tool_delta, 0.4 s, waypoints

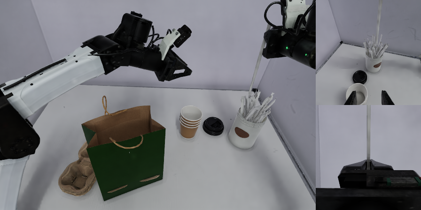R 306 204 528, -5 20 98, -99 11 -7, 4. L 90 304 514, 90 36 24, 26 0 -97, 31. Camera 676, 2 66 75, 100 -3 0

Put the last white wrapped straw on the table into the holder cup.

R571496520500500500499 L500500500500500500501
